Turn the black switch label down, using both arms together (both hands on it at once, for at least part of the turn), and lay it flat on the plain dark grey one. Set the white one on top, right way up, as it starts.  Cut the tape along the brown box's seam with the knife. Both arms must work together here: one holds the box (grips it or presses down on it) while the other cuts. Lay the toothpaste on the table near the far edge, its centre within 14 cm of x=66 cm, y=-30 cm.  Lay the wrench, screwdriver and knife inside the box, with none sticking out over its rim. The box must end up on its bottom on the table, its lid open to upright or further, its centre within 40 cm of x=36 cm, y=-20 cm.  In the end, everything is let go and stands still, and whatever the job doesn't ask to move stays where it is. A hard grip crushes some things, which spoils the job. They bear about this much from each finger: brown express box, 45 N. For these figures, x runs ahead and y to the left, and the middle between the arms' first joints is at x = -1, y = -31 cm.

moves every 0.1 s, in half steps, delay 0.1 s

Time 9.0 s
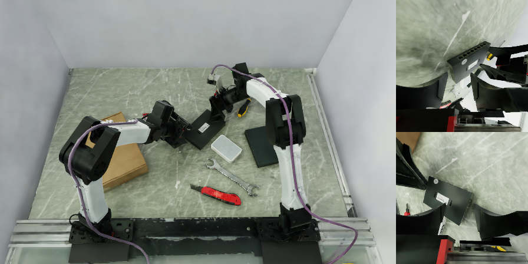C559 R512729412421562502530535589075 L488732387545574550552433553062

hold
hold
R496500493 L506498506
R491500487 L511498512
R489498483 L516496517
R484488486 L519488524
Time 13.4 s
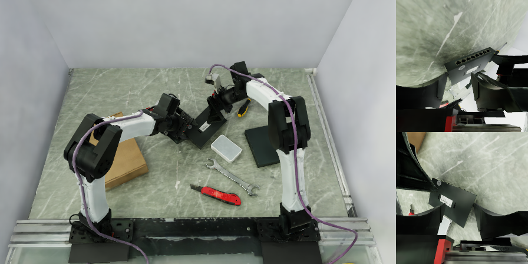C559 R511721408423563506532530590077 L491727390539578548556438555064

R511442474502496517500 L524400494516500500500
R513450470501496520500 L524406490515500503500
R513458466501496520500 L525412487515498503500
R513470466500496521500 L522418486514498504500
R510474468501494520500 L518424488515498503500
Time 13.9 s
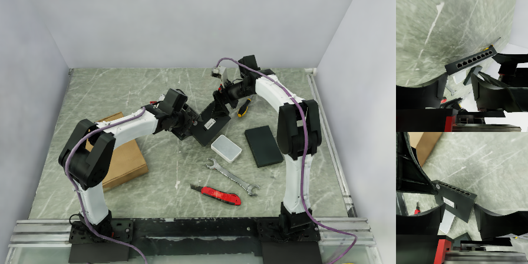C559 R515709405420559510531526591077 L496717386536577552561438549065

R501484477500494518500 L512434498513496500500
R496492484500494516500 L505444504512496496500
R492500489499494514500 L503454510508496494500
R492506489496494514500 L501458511508496494500
R493506488495494512500 L503458510507496492500
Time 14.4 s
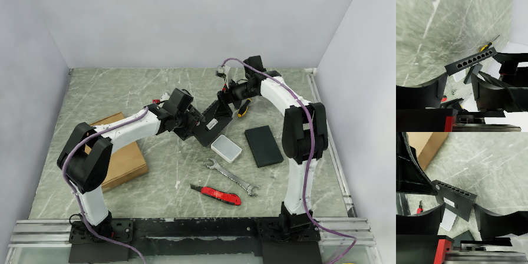C559 R516707404418556511530525592077 L497714385533578554564440548065

R494506489495494512500 L504458512509496491500
R494506489494496510500 L504458512509496491500
R494506489494496510500 L506458511509496491500
R494506489494496510500 L506458511509496491500
R494506489494496510500 L506458511509496491500
R494506489494496510500 L506458511509498491500
R494506489494496510500 L506458511509498491500
R494506489494496510500 L506458511509498491500
R500500500500500500500 L500500500500500500500
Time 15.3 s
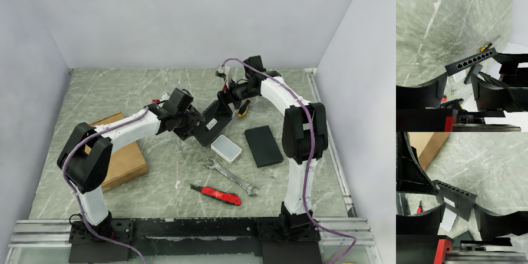C559 R516706404418556511529525592077 L497714385533578554564440548065

L500500500
hold
hold
R501506493505498513500 L506480503512498505500
R499512485512496527500 L512458505525496509500
R502514483520494537500 L515460503532498517500
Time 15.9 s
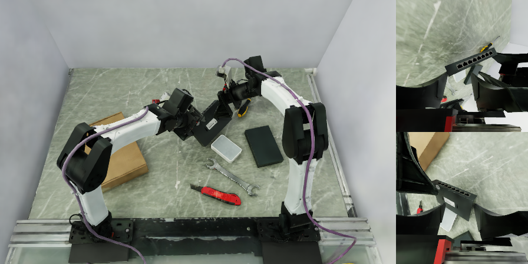C559 R516707403416554512528524593077 L497714384530578555565441547065

R501506488525494543500 L514458506536498521500
R492492498529492546500 L509458513540496524500
R487484500533492546500 L503460519542494527500
R487478500536492546500 L503462519545494528500
R488476499539492547500 L504464520545494528500
